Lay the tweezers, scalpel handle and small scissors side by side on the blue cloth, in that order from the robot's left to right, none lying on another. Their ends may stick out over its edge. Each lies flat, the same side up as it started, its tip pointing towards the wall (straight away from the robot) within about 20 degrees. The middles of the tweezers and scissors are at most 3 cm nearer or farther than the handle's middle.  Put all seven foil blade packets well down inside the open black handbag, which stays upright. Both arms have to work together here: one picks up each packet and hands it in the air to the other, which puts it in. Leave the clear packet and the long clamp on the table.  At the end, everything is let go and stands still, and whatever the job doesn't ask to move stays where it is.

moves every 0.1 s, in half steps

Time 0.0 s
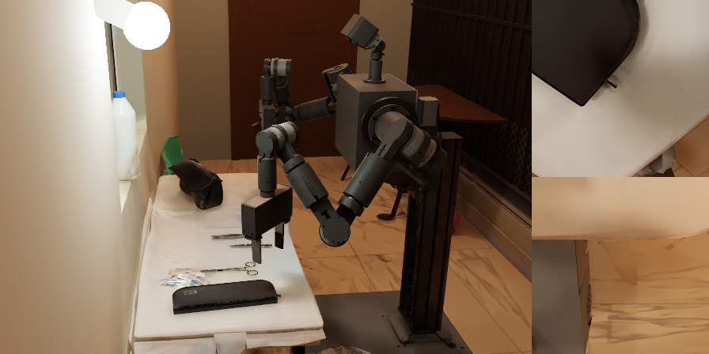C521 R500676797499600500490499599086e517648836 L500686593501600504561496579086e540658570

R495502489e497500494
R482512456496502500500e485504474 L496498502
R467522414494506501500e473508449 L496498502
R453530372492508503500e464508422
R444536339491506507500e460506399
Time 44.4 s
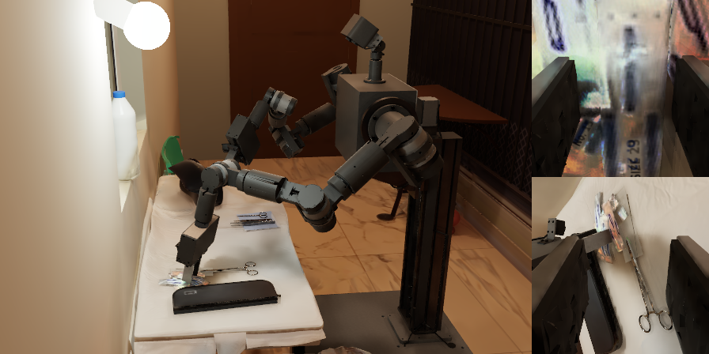C521 R467660676456564437522576562027e511653777 L446711606476597507530500595033e527642576

L502508502
L502506500
L500506500
L500506500
L500500500
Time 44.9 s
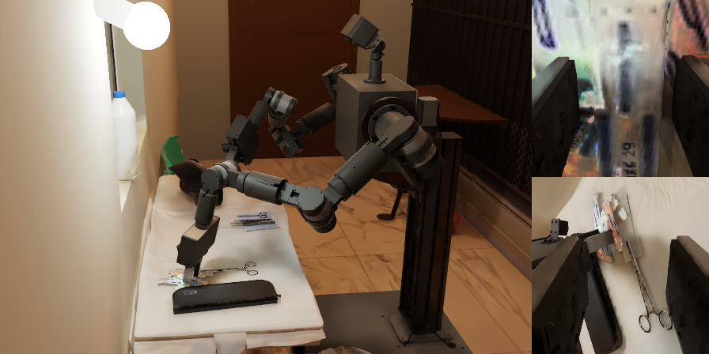C521 R467660676456564437522576562027e511653777 L446712606476597507531500595033e527643577

L500500500
L502500500
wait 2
L500500500500500500495
L500500500500500500495
L500500500500500500494
L500500500500500500494
L500500500500500500494
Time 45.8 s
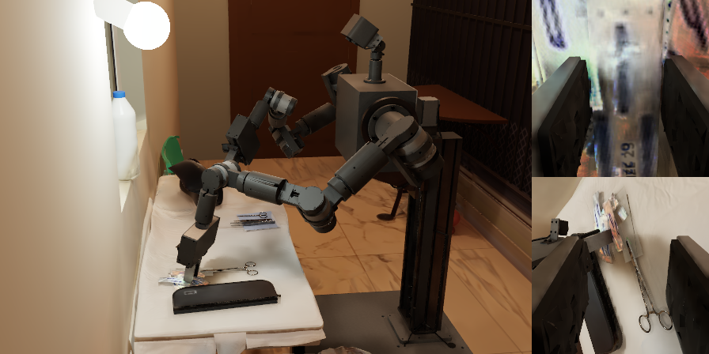C521 R467660676456564437522576562027e511653777 L446712606476597507531500595024e527643577

L500500500500500500494
L500500500500500500494
L500498500500500500495
L501474506500500500495
L501448512500500500507
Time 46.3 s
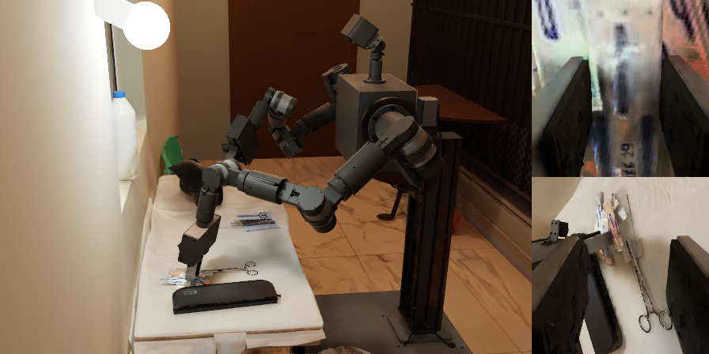C521 R467660676456564437522576562027e511653777 L447710607477597507531500595023e527642577

L505442545513500495500
L510444575525500493500
L511446588529502491500
L511448586529502491500
L511446588527500491500
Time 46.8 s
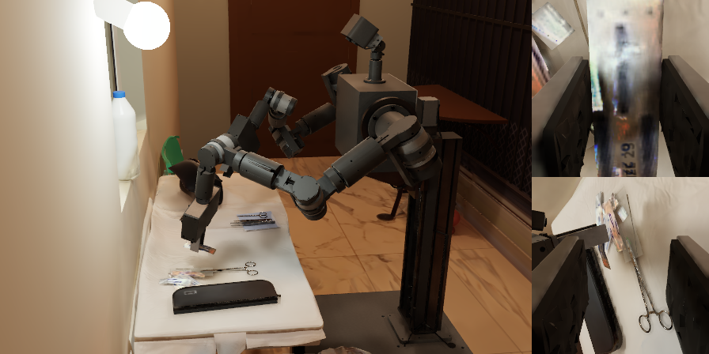C521 R467660676456564437522576562027e511653777 L450695627484594529530477592023e523637582

L511448588527500489500
L511446588529502491500
L511446586529500491500e490496535
L511446586529500491500e490496539
L513446588529502491500
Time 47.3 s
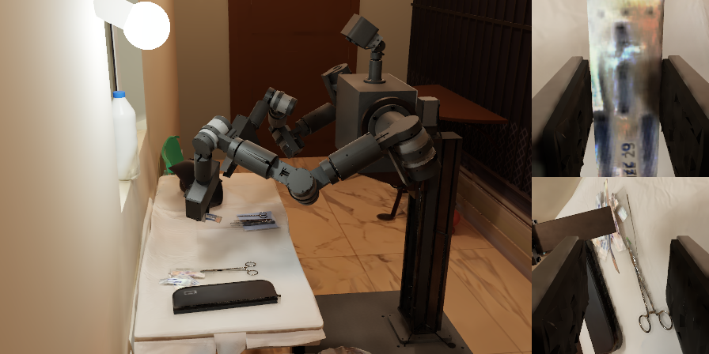C521 R467660676456564437522576562027e511653777 L452681650492585553528451583023e520635590

L513446588527502489500
L511446586527500489500
L511444586529500491500
L511446586529502491500
L513448570517502494500
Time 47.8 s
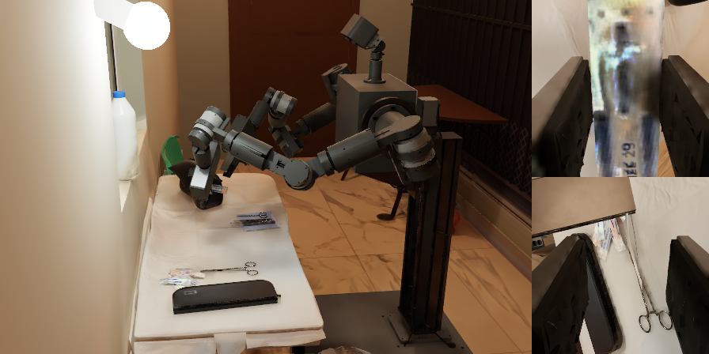C521 R467660676456564437522576562027e511653777 L456668671500570572522430568023e518632599

L516448554
L514458538
L509470529
L505486515
L502496504
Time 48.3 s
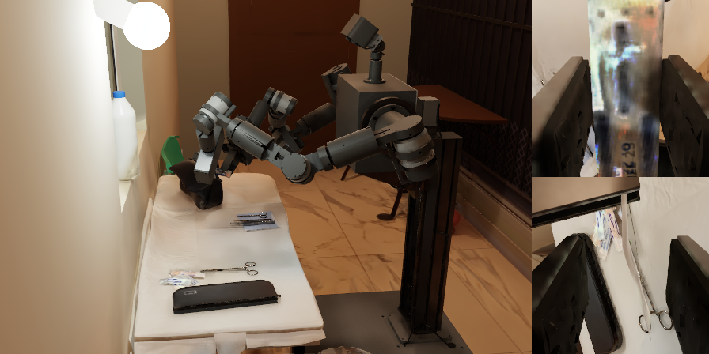C521 R467660676456564437522576562027e511653777 L458659680501568573523429566023e517629602

hold
hold
R500500500500500500474
R500500500500500500474
R500500500500500500495
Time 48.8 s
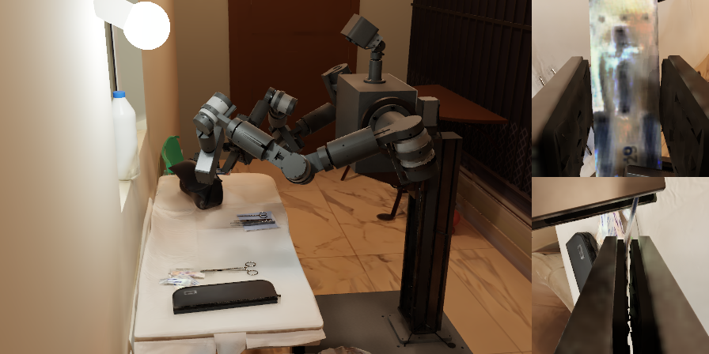C521 R467659676456563436520576561001e511653777 L459660680501568573522429567023e517629602

hold
hold
hold
L500498500500500502514
L500498498500500502510
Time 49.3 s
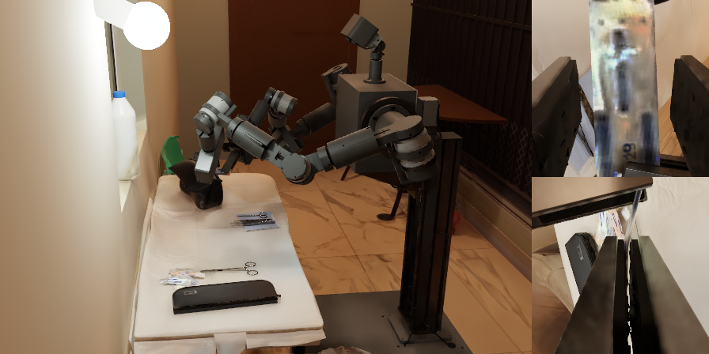C521 R467659676456563437521576561000e511653777 L458659680500569573523429567033e517629602

L495480485
L491460475
L494468483
L498490496
hold
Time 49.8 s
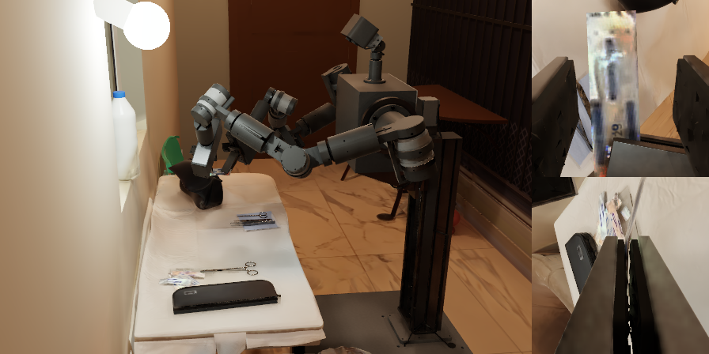C521 R467659676456563437521576561000e511653778 L456653676500569573523429567034e517624601

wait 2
R492502517500504496500e497502508
R475512566503514488500e495506530
R460524629506528481500e492514555
R455530684511540475500e492518576
R461532721513546471500e497518588
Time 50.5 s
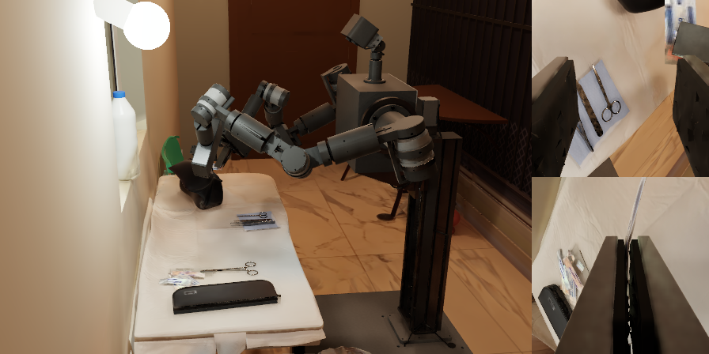C521 R459664707454574452547567558000e510655789 L457653676500569573523429567034e517624601

R475528737513550473500e502516597
R494524733513548475500e508514595
R508516710510544481500e511512584
R517510665509534487500e513508566
R514506600507520491500e508502539
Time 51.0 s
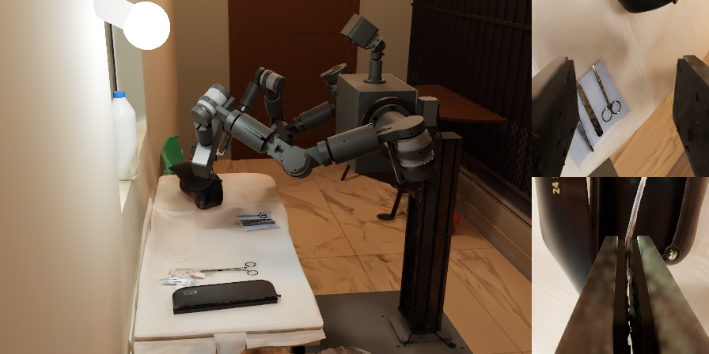C521 R459669759455586477576551539000e512658809 L457653676500569573523429567034e517624601

R506500537502508496500e503500514
R501500506
hold
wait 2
R494506495e502504500
R482528484498500498500e508510499
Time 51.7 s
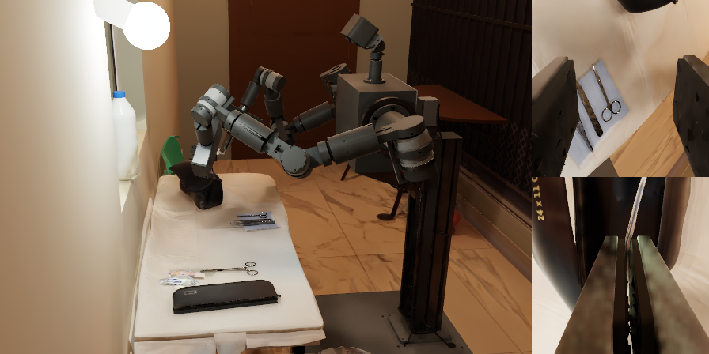C521 R459671761455587478578550538000e513659811 L457653677500569573523429567034e517624601

R465556472496502498500e514520497
R451580467e520528498
R447596468e523530496
R448604477e524530497
R455600483e524528497
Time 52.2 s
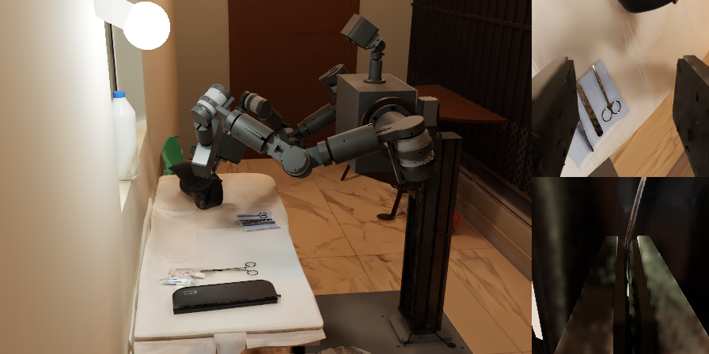C521 R446693754456587477579550536000e518665810 L457653677500569573523429567034e517624601

R469582491502498502500e521522496
R482552496e512514497
R494522497e504504498
R498504500
hold
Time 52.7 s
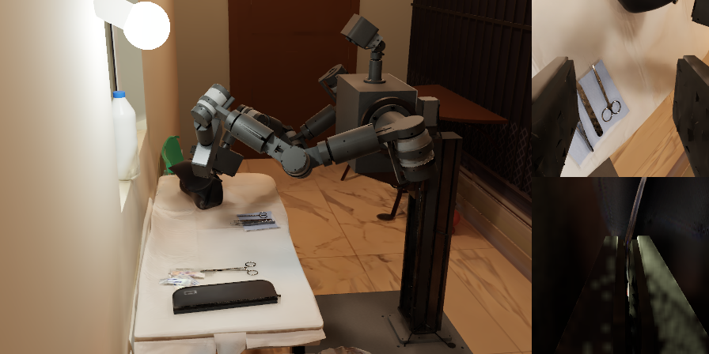C521 R442703753455587478578550538000e520668810 L457653677500569573523429567034e517624601

hold
hold
R500500500502500500514
R500500500502500500510
R502498500
R502496500
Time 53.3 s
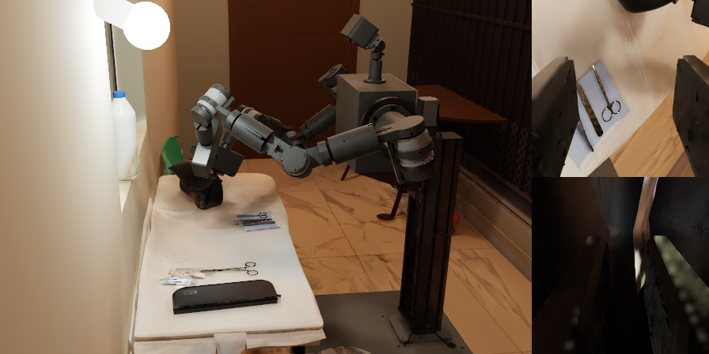C521 R442703753455587478578550538011e520668810 L457653677500569573523429567034e517624601

R523458510
R544416523
R549400527
R550402525
R527444513
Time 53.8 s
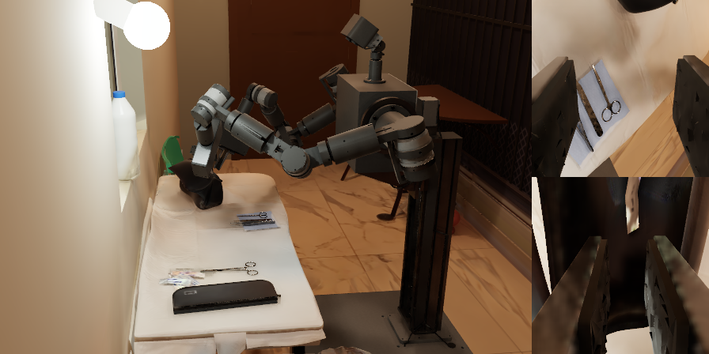C521 R453682757455587478578550538011e516664812 L457653677500569573523429567034e517624601

R506484505
hold
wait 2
L493514485494496499500e500504496
L476548445480488502500e502514482
L457588393461478508500e506528464
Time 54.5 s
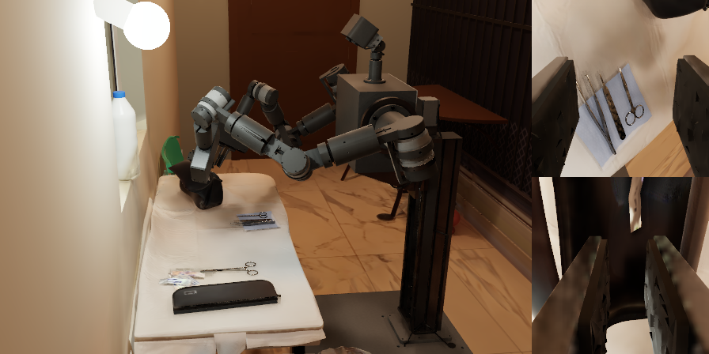C521 R453681758455586478578550538011e516663812 L453660668494576565520437575034e517626599

L447612348447470511500e511540449
L448618320440466514500e516546443
L455604310438466518500e522548440
L467584318442470520500e524544442
L478558345450476519500e523538450
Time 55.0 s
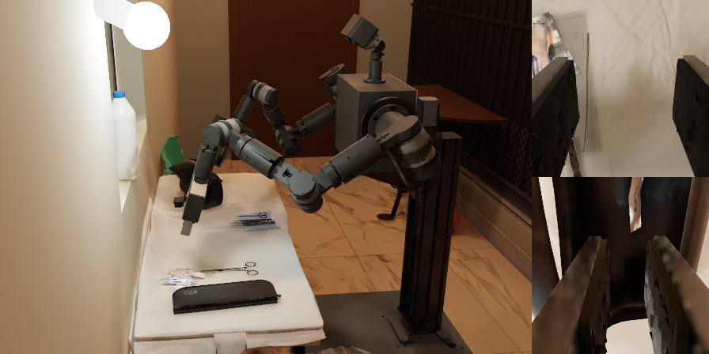C521 R453681758455586478578550538011e516663812 L441686623469594513499486599034e522636585

L488536384462482516500e520528462
L493518433479490510500e512516477
L499508476492498503500e505506492
L500502496
hold
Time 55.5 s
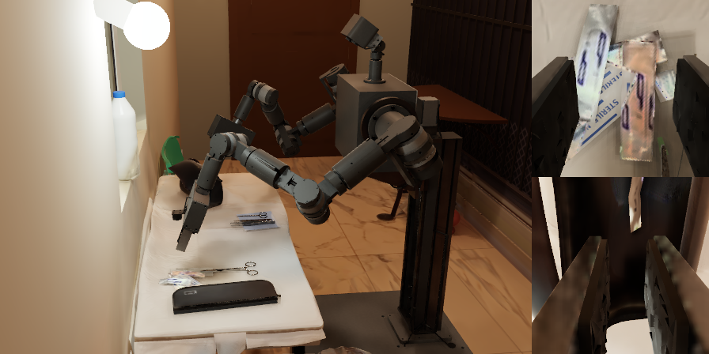C521 R453681758455586478578550538011e516663811 L440689611463593498493500600034e524640581

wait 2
R500498476498494502500e499500492
R501488414495476508500e491498469
R507476340490454515500e486492442
R523460283486438523500e484488422
R548448256483430526500e485484410
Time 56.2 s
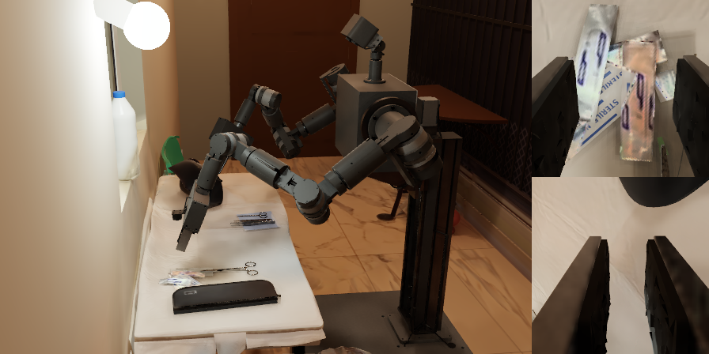C521 R456675722457578455552562558011e513661799 L440689611463593498493500600034e524640581

R572438256483430528500e490480406
R583436283483438528500e495478415
R578446331486452523500e499480432
R553466399492470515500e500488458
R522486462497488506500e502496484
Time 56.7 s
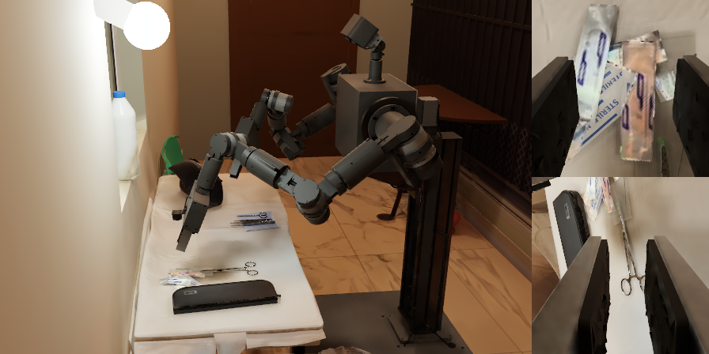C521 R473663678468564430511576564011e512657782 L440689611463593498493500600034e524640581

R505498494
hold
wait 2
L500526504500500496500e497504510
L505584513502502484500e495516530
L516624520500504476500e491522545
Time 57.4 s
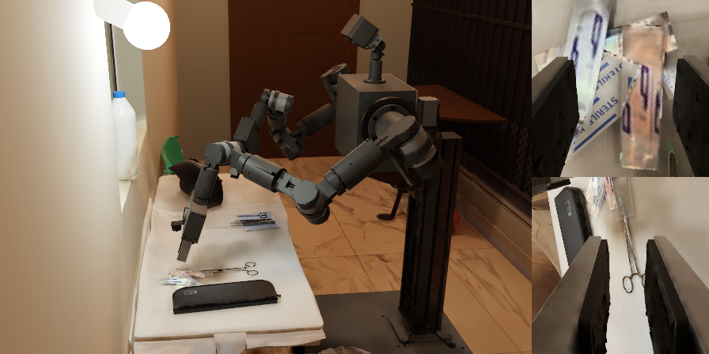C521 R474662678468564430510576564011e512657781 L441701611470595498494501600034e524641584

L518604518502502480500e494518538
L509546509501502492500e498508518
L502508502
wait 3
L500502500
L500504500
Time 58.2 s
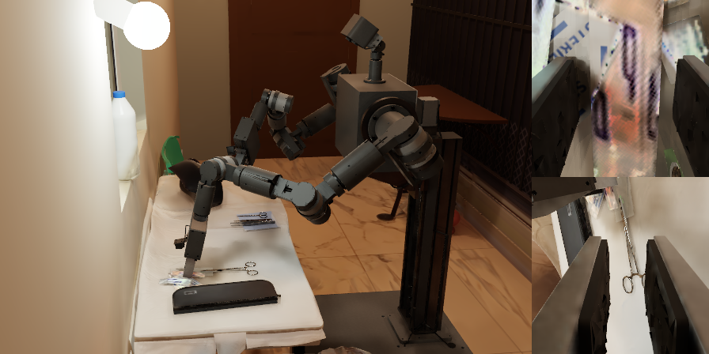C521 R473662678468564430510576564011e512657782 L444711613476597499495500600034e523644588

L500504500
L500504500
L500506500
L500506500
L500506500
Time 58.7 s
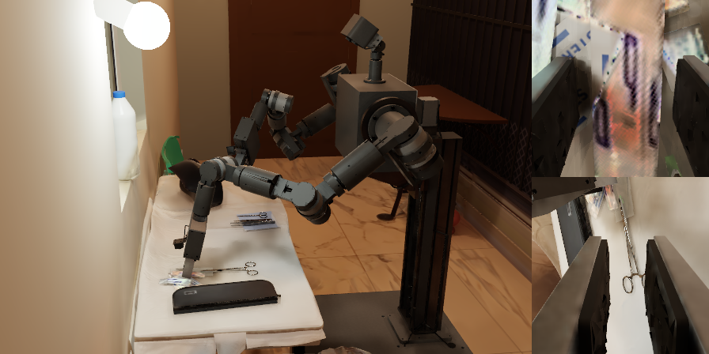C521 R473662678468564430510576564011e512657782 L443711613476597499495500600034e523644588

L500506500
L500506500
L500504500
L500504500
L500500500
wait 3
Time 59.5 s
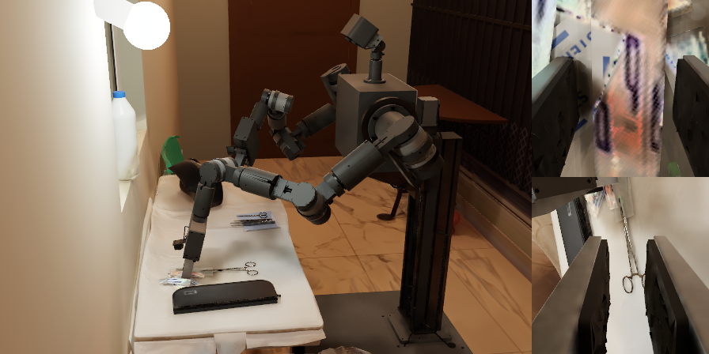C521 R473662678468564430510576564011e512657782 L443712613475597498495500600034e523644588

R500500500500500500519 L500500500500500500495
R500500500500500500519 L500498500500500500495
R500500500500500500506 L500498500500500500494
L500500500500500500494
L500500500500500500494
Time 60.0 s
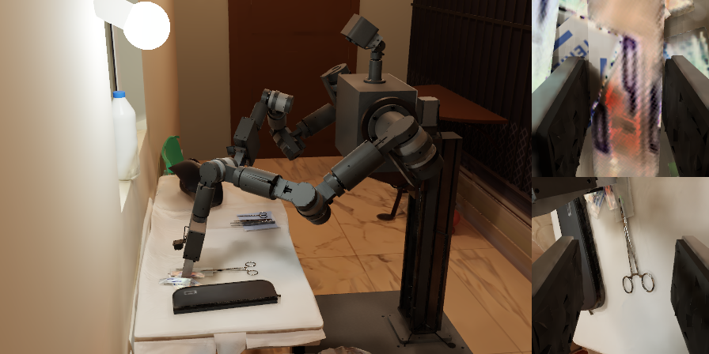C521 R473662678468564430510576564030e512657782 L443712613475597498495501600025e523644588

L500498500500500500494
L500498500500500500494
L500500500500500500495
L501474506500500500495
L505448511500500500507
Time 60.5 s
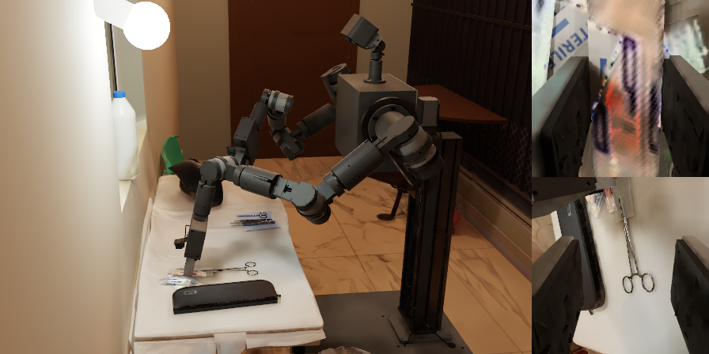C521 R473662678468564430510576564030e512657782 L444710614476597498496501600024e523644588

L515440546514504499500
L526442579530508499500
L531444588536508498500
L531444586534508498500
L531444588534508498500
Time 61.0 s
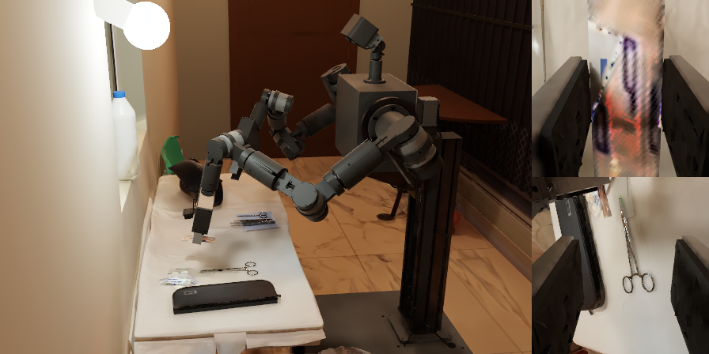C521 R473662678468564430510576564030e512657782 L450693635477594526502474596024e524644586

L531444590534508498500
L531444588534508498500
L531444588534508498500
L531444588536508498500
L531442590536510498500
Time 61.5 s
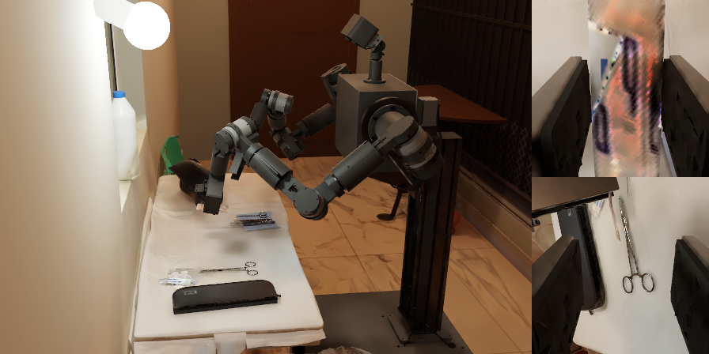C521 R473662678468564430510576564030e512657782 L458678658483581556508444583024e525647589

L531442590534510498500
L531442590534508498500
L521446573520504498500
L512450556
L506460539
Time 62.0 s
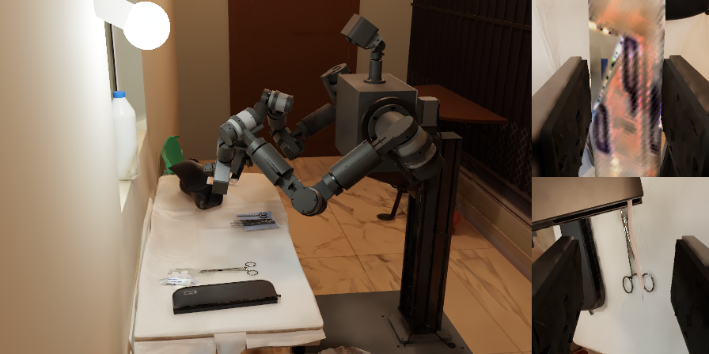C521 R473662678468564430510576564030e512657782 L464665677487569572510429570024e524649595

L503470528
L503484514
L502496504
hold
hold
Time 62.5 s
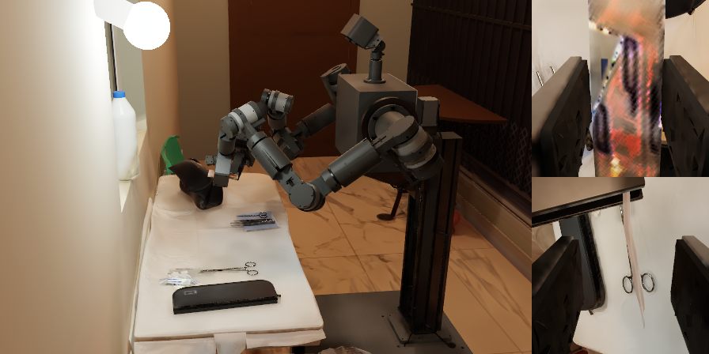C521 R473662678468564430510576564030e512657782 L464662680487569572511429570024e523647597

R500500500500502500470
R500498498500500500470
R500498498500500500492
hold
hold
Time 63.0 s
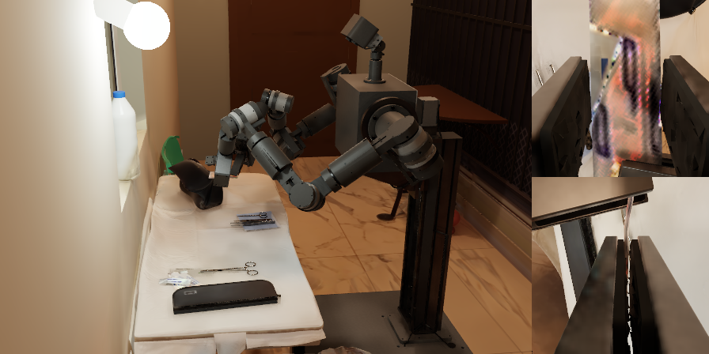C521 R473662678468564430510576564001e512657781 L464662680487569572510429570024e523646597

hold
L500500498500500500514
L500498498500500500509
L497478486
L495460473
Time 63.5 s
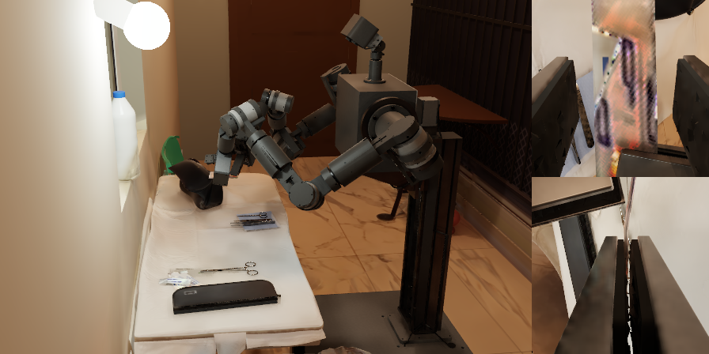C521 R473662678468564430510576564001e512657781 L464659678487569571510429570034e522645597

L496470481
L498490496
hold
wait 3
R492504517500504498500e499504508
R473514564505518490500e497506526
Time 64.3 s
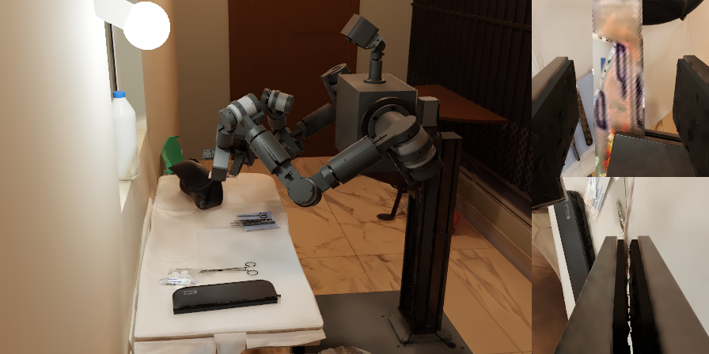C521 R472663681467565432514575565001e512657783 L463656676486569571511429570034e521643596

R451526622510534481500e495508546
R440534673515548475500e495510564
R444534709517558474500e498512576
R456530727517562476500e504510581
R474524727514562477500e508510581
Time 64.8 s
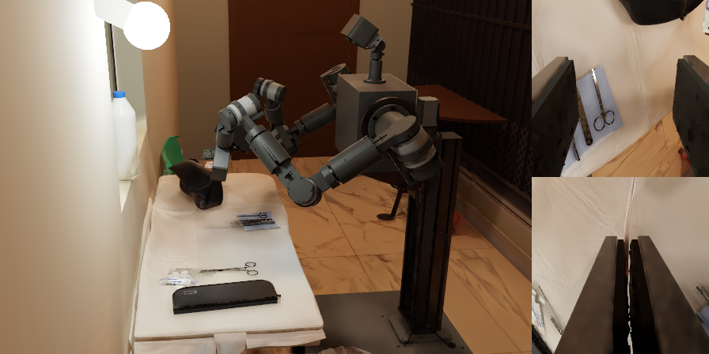C521 R459671731456581460559559555001e512659800 L463656676486569571511429570034e521643596

R491516706512558481500e509506571
R501510661509546487500e508504555
R506504597507528493500e506502535
R504502539502510496500e503500512
R501500508
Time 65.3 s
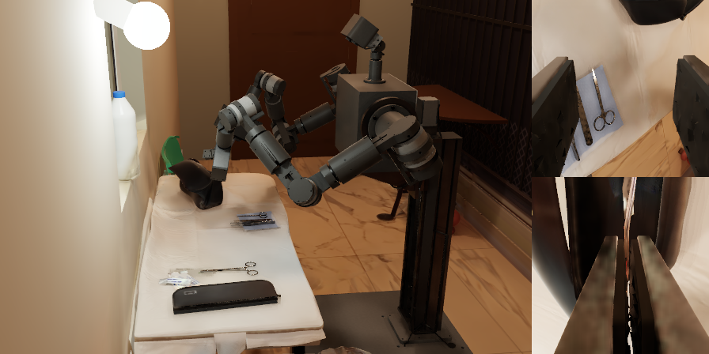C521 R459672760455586478578550538001e514660810 L463656676486569571511429570034e521643596

hold
hold
hold
R491510493e502504500
R472540479498500498500e510512499
R451574467e519524496
